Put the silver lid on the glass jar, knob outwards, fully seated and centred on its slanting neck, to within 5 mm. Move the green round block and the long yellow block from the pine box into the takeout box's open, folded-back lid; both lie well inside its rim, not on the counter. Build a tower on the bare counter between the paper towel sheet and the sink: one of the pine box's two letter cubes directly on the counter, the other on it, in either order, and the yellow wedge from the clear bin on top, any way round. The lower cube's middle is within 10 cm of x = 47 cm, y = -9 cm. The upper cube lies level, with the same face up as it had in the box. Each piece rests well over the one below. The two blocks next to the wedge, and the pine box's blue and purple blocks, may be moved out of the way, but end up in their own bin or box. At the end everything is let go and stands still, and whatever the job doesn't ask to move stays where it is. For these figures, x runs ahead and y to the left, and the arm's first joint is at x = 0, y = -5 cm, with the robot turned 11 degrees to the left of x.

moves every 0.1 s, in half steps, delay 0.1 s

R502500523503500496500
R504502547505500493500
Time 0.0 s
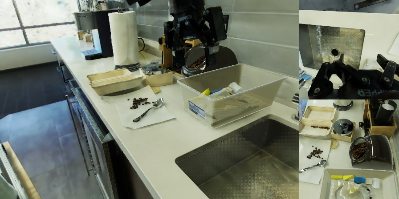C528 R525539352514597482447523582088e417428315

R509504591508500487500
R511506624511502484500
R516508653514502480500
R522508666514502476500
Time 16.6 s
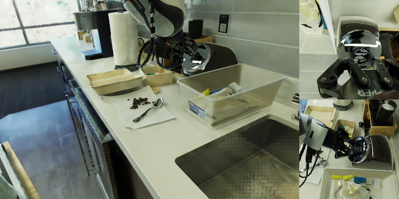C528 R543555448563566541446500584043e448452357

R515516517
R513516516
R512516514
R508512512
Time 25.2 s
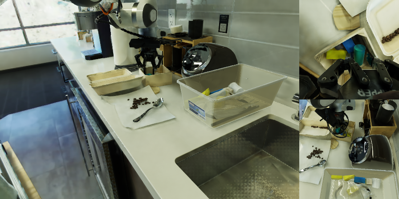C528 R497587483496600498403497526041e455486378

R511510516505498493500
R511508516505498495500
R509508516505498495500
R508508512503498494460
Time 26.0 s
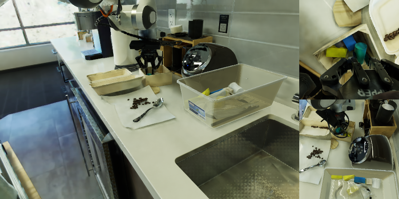C528 R498588485499600500403499525028e454487378

R504502501500502500472
hold
hold
hold
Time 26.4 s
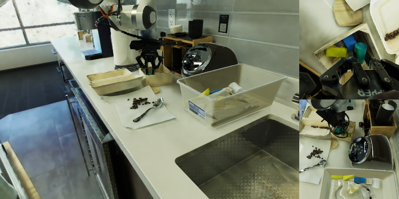C528 R498588485499600501403499525028e454487378

hold
hold
hold
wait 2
R494498487
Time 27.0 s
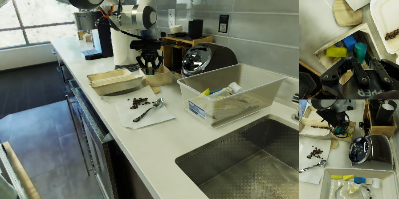C528 R498588485499600501403499525028e454487378

R488494478
R488484476
R486476473
R486462473
R486448475
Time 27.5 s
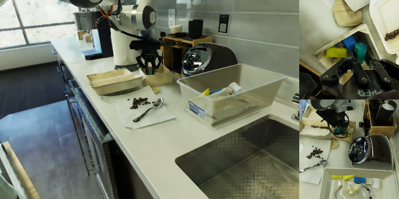C528 R498588484499600500403499526028e454486378

R487432480
R487420482
R483412483
R479408482
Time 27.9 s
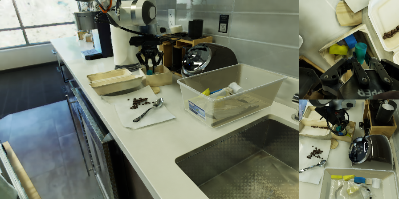C528 R499581485501600502403501526028e454483377

R444410496497498506490
R411412513497498506490
R373432531497500506490
R349452541495500503490
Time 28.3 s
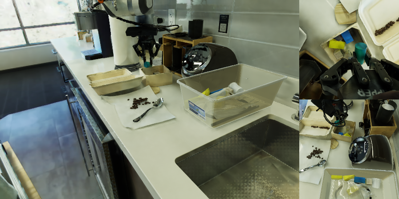C528 R492572489501600502403500525028e451479377

R347474543506510499490
R357488539519522495490
R377500532533536487490
R391508518542544483490
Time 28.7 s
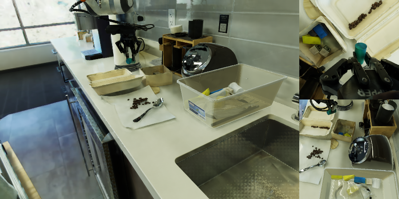C528 R470572501503599511406499534028e443476380

R411520499540544482490
R421528487535540484490
R443534478522528490490
R459538477513516494490
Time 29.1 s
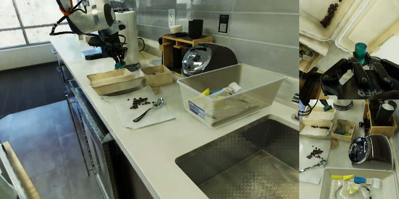C528 R457579506515595528415498552028e436471381

R477540478507508497490
R491544484
R495544491
R495546495
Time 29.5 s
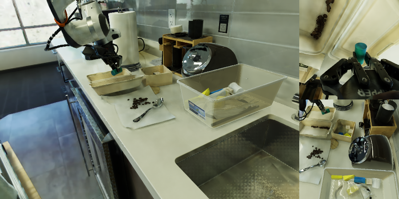C528 R454587504517594529416499555028e433472382

R496528497
R498510500
hold
hold
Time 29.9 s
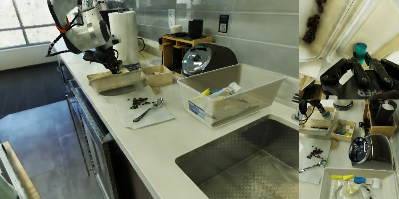C528 R453591504517594530416498555028e432474384

hold
R498500498500500500526
R498500498500500502525
R498500498500500502525
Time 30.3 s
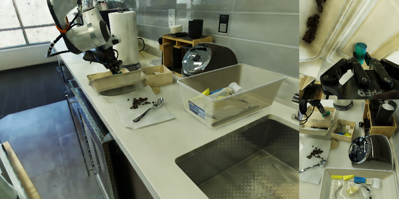C528 R453591504518594530416498555036e432474384

R498498498500500502518
R500494500500500502508
R500492500
R500492500
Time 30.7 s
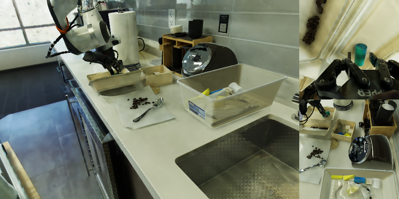C528 R453592504517594530416498555054e432474384

R500492500
R500492500
R500494500
R500494498
R498496498
R499496496
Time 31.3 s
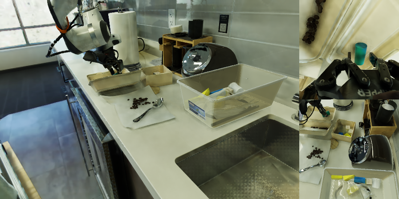C528 R454591504517594530417498555054e432474384

R497498495
R497500495
R497500495
R499476494
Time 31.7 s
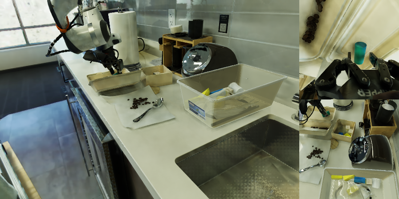C528 R453591504517594530416497555054e433474383

R499452494
R508416491
R517390485
R554396471498514500500
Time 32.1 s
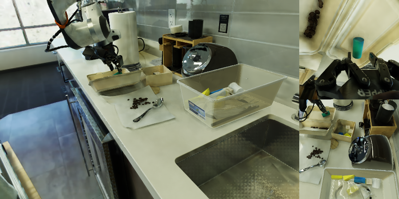C528 R454582506516594531416496554054e433470381

R587414456498526502500
R617448445497534504495
R636476442497540504495
R644492443497542504495
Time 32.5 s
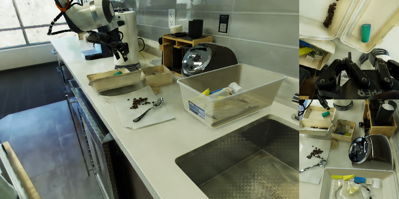C528 R469569501519594530424495564048e436464376

R643498447497544504500
R634504454499544504500
R626508463499544504500
R604526475500534502500
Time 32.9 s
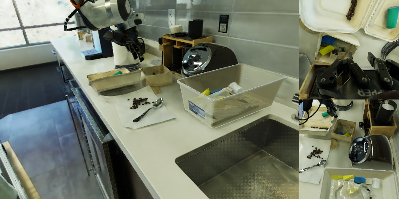C528 R490569492522594525438493578047e441463373

R586544486500522500500
R562560496500514500500
R546568506500508500500
R532552516502506498500
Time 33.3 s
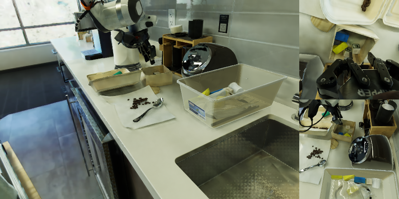C528 R500574487523595522444494583047e444465373

R523534522
R516518523
R514510523
R512508522
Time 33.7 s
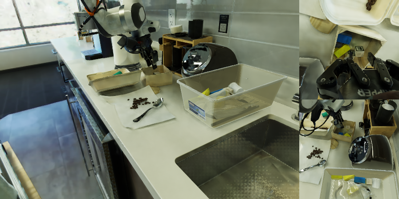C528 R502578487522595522445494583047e446468374

R511510518
R508510514
R503508509
R501504504
